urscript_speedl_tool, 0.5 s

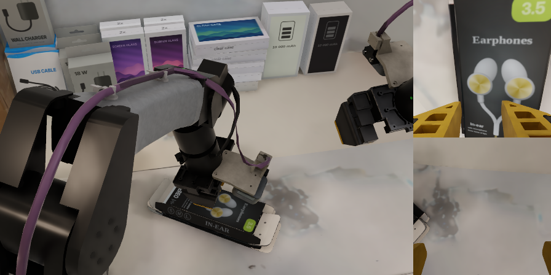R 251 403 425, -11 88 46, 96 -2 26, 93. L 14 555 422, 21 97 8, -40 16 -90, 30. Camera 620, 0 71 70, 100 0 0

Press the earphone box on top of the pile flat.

speedl(in_tool([0.000, 0.000, 0.000, 0.00, 0.00, 0.00]), a=5) # right
rq_move(0) # right
speedl(in_tool([-0.004, -0.006, 0.044, 0.00, 0.00, 0.00]), a=5) # left
rq_move(174) # left
